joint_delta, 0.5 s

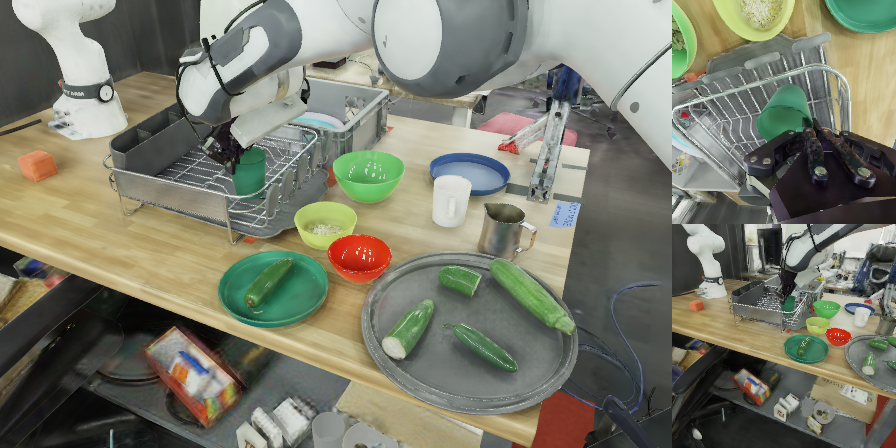R joints 13 59 2 -63 -8 140 -8, 827 197 144, 30 1 -95, -41 91 -12, 6. Camera -47 369 602, 76 -33 -56, -40 -92 0

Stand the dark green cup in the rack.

R501530497524498522501495
